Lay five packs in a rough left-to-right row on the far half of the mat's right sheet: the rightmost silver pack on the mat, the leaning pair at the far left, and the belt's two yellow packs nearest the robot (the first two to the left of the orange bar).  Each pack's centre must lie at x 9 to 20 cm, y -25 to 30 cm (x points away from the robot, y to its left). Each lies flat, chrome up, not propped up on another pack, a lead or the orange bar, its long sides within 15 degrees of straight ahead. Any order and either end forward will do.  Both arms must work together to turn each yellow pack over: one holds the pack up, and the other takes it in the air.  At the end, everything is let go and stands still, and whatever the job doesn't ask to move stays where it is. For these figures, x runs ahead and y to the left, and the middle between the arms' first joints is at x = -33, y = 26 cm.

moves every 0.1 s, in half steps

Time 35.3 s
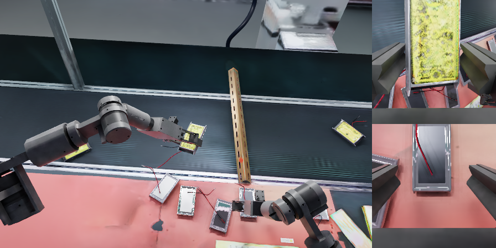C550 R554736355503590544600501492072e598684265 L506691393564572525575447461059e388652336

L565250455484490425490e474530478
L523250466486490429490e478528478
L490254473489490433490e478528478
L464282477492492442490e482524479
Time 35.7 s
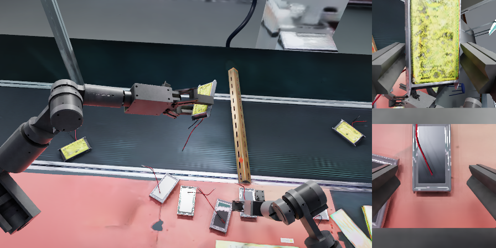C550 R553736355503590544600501492072e598684265 L510638386591533525540413472059e384658331

L450320480494494452490e487518483
L453368484497496466490e489514487
L469424490498498480490e495508492
L490476497499500492490e498504496
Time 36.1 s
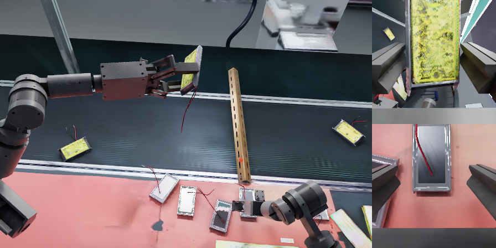C550 R553736355503590544600501492072e598684265 L502614383595514527521405475059e382661329

L498496498
hold
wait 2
R498502502498500502500e498500502
R494508504492500505500e493498511
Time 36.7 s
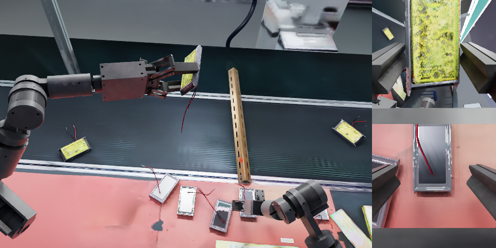C550 R553736356502591542600502492072e597684266 L502614383595513527520405475059e381661329

R484514505485498511500e486496521
R473514508479498520500e478492530
R457508511474498528500e471490538
R435498511473494538500e465486547
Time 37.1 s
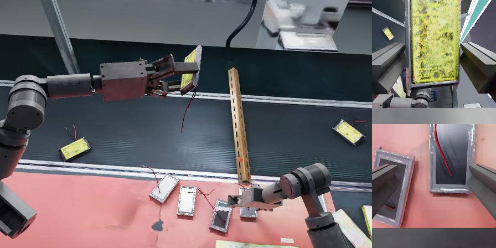C550 R546738357485595526598517494072e592682273 L502614383595513527520405475059e381661329

R413476515472492548500e462482551
R393448520474490558500e458476559
R376414528479488572500e458472559
R372378534486488579500e460470557
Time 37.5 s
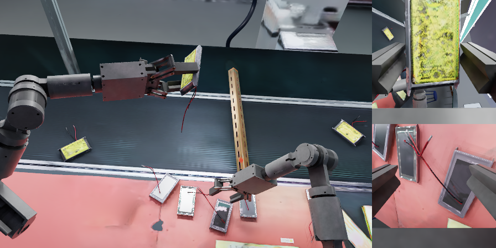C550 R523725362441581507581559496072e584676285 L502614383595513527520405475059e381661329

R379338547495490587500e460466559
R390302555501492592500e460462557
R420278560507496594500e464460555
R453264564515500595500e466460551
